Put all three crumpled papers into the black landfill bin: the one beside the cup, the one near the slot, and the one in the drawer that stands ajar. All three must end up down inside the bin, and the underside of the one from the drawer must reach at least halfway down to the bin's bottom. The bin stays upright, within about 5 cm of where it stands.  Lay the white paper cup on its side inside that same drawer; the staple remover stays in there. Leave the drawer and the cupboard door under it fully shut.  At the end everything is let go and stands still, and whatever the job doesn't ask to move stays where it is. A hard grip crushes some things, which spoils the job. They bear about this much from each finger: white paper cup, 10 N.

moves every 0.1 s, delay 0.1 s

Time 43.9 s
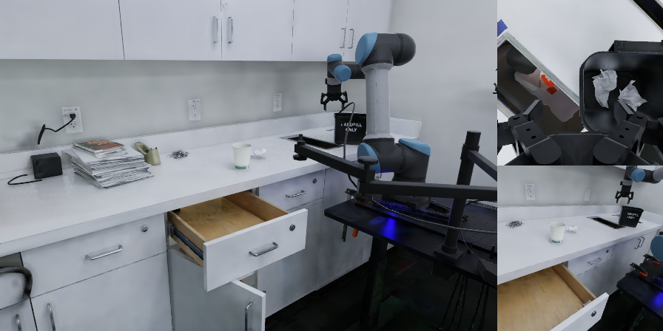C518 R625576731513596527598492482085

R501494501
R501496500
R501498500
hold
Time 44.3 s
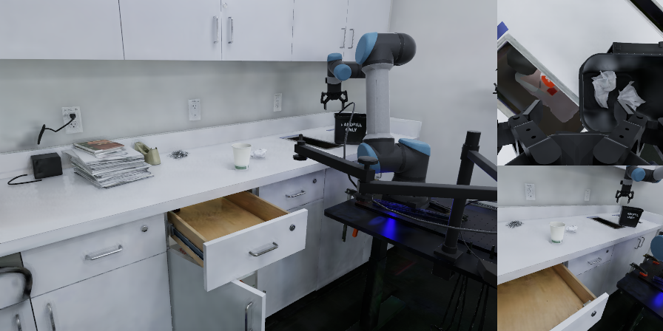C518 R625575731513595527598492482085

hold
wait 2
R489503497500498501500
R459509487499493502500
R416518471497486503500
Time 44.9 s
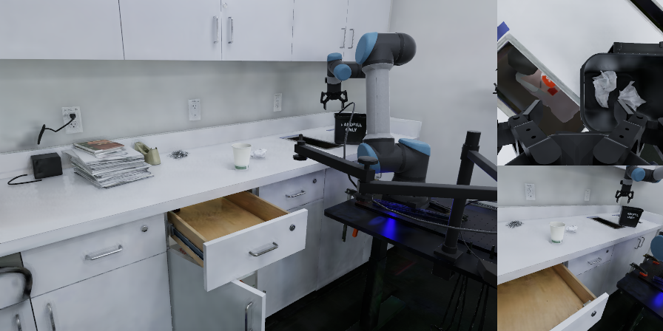C518 R621575730511595528599493485085

R378528449495478504500
R353536425494473504500
R401527443496481503500
R399529428495480502500
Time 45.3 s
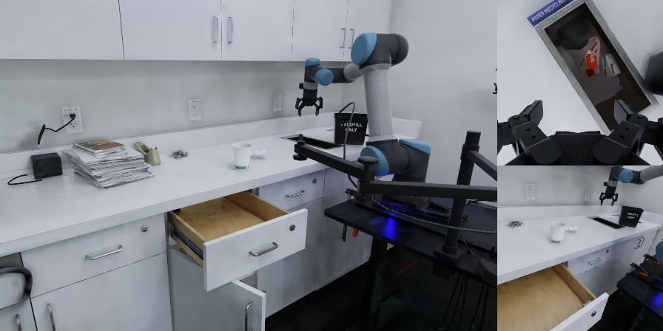C518 R575585710499597524599497514085

R391533405493477502500
R404529415494479502500
R418527408494480502500
R423528397494479501500
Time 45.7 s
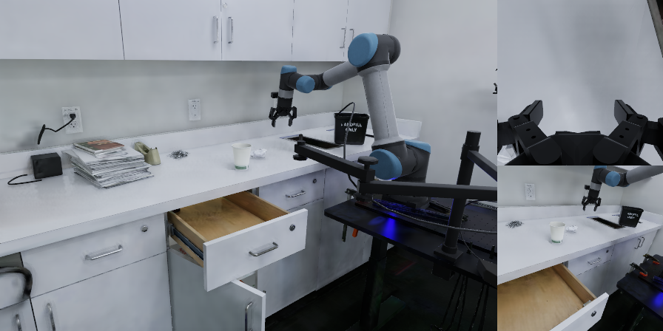C518 R545592687492598518594501534085

R433525408495482501500
R451522420495485500500
R463520429496488500500
R464519428496487500500
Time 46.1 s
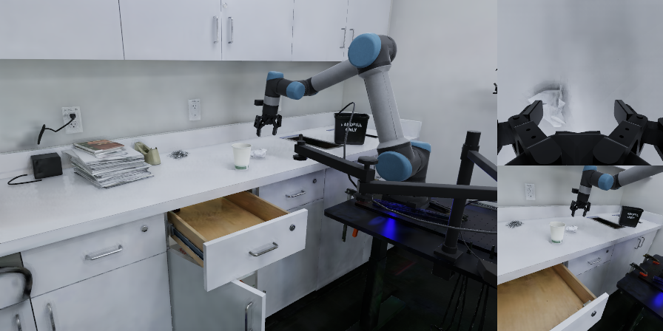C518 R519601651488599509583506556085

R486511466498494500500
R497506490
R500504497
R500504498
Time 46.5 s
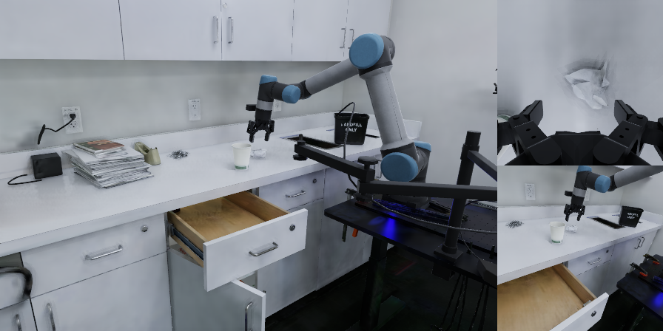C518 R515602644487599507580507560085

R500504498
R500503498
R500502499
hold
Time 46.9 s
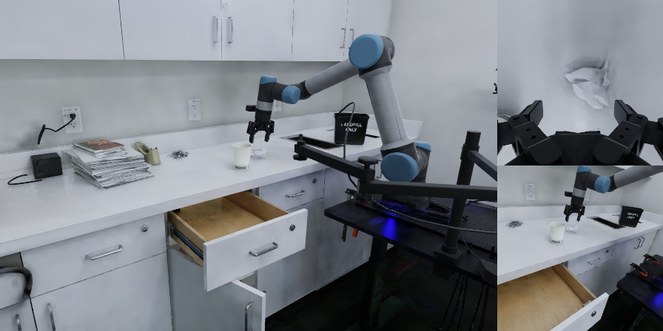C518 R515603643487599506580507560085

hold
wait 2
R500504504501497500500
R501508509501493499500
R501508510501492499500
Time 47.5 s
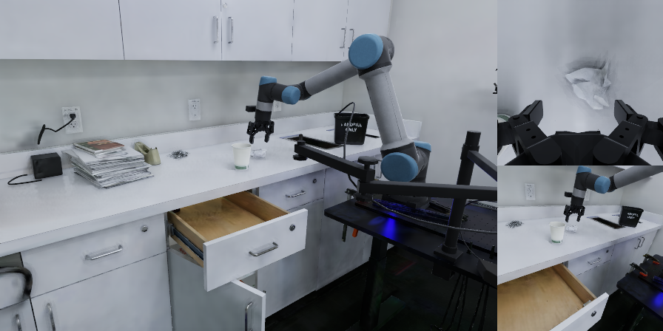C518 R515604644487599506577506563085

R501509510501493499500
R501510509501494500500
R501513511501493500500
R501514511501493500500
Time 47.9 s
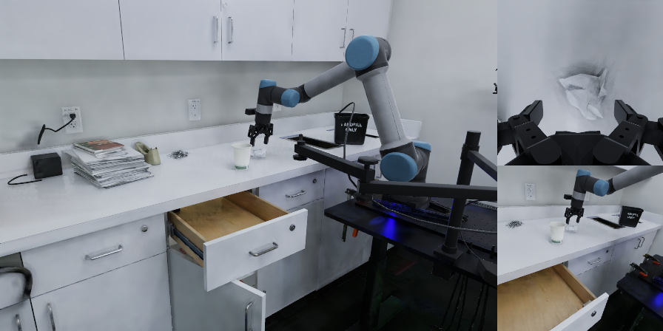C518 R516608647487599506571505570085

R501510508501495499500
R500511505
R499513503
R498516502
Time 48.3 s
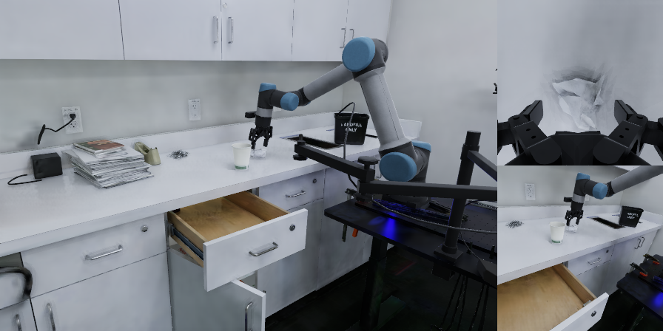C518 R516612649488599506568504573085

R499514502
R499513501
R499512502
R499509501
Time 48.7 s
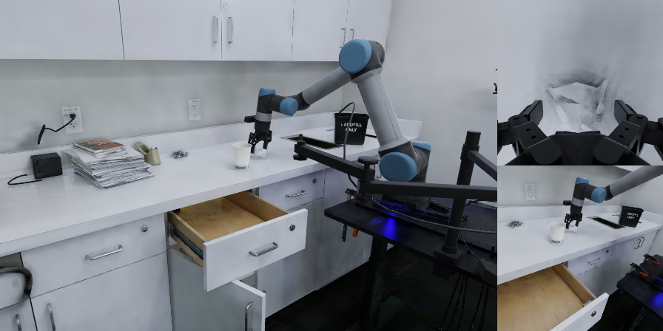C518 R515618649488599506568504573085

R500506501500500500460
R500504501500500500460
R500503501500500500460
R500502501500500500460
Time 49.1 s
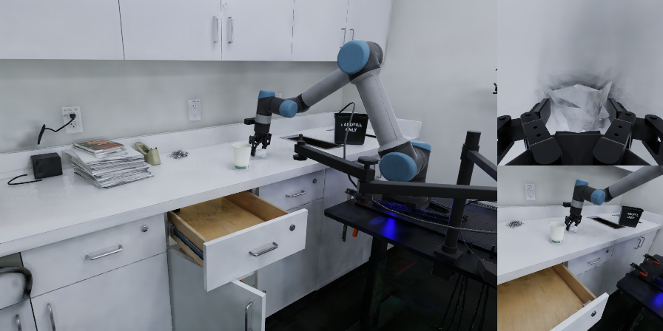C518 R515619650488599506568504573054

R500500501500500500460
R500500501500500500460
R501494501500501500460
R501488501
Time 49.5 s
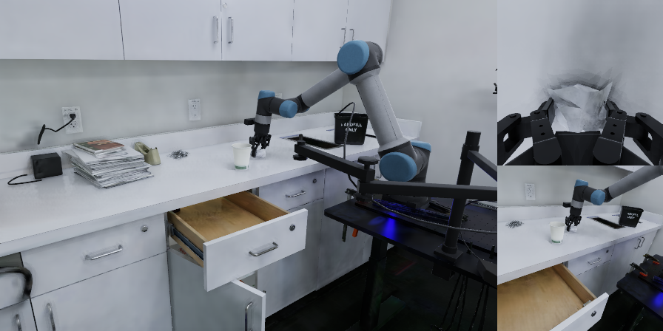C518 R515619650488599506568504573054

R500482501
R499480501
R499480501
R500486501
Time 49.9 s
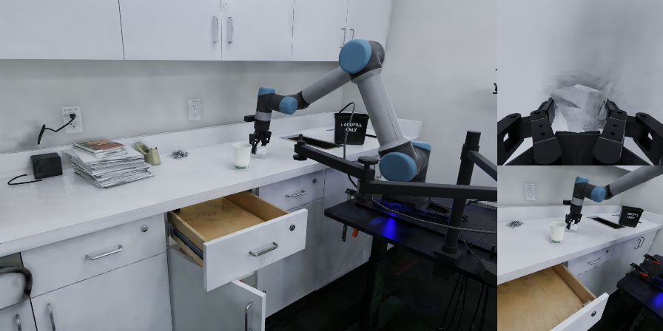C518 R515615650488599506569504573054

R500491501
R499494501
R499495501
R499495501
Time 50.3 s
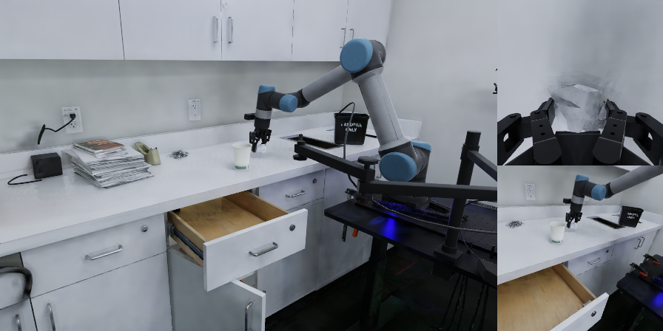C518 R515613650488599506569504573054

R500497500
R500497500
hold
hold
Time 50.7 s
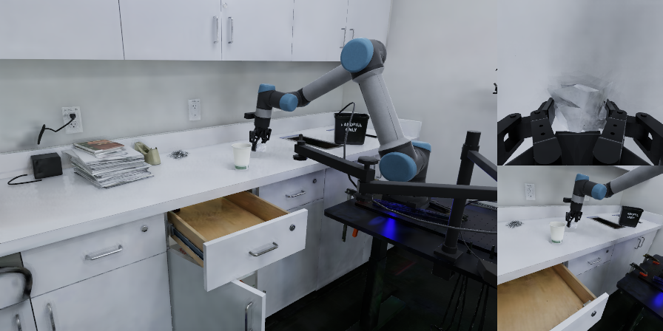C518 R515612650488599506569504573054

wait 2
R503498507501501501490
R513490526501504501490
R529480553501510502490
R548469579501516503490
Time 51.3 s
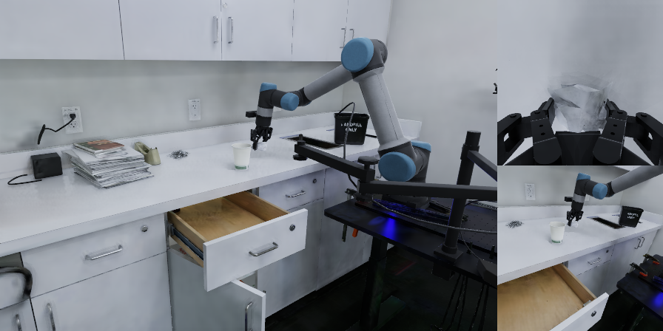C518 R518610655487599508571504570053

R567460598502520504490
R587452609503523504490
R607447612504526504490
R574465571503518503490
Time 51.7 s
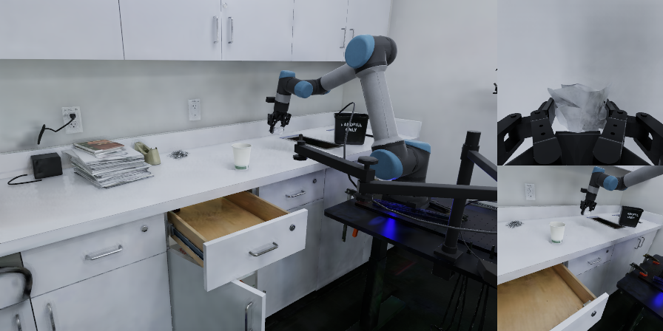C518 R545595689486598514586505550053

R584463566503518503490
R602457567503521503490
R592462558503518502490
R594464547503518502490
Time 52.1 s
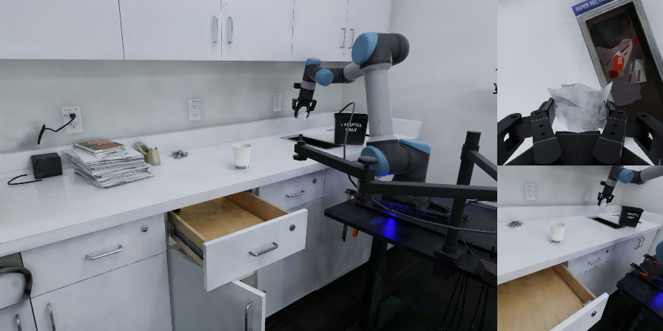C518 R586578717487597523597507523053

R606461541504520502490
R594466536503518502490
R586469524503516501490
R587469519503515501490
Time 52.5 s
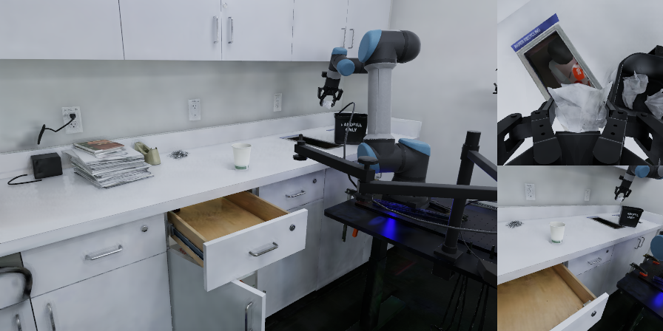C518 R614568727491595528600508505053

R608462519504519501490
R582471509503514501490
R551482503502509500490
R522492501501504500490
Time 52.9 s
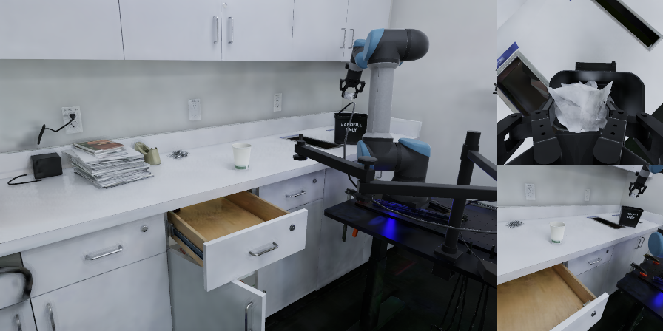C518 R648556731496594534598509485052

R505498501
hold
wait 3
R499530504494500501490
R494595509481500503490
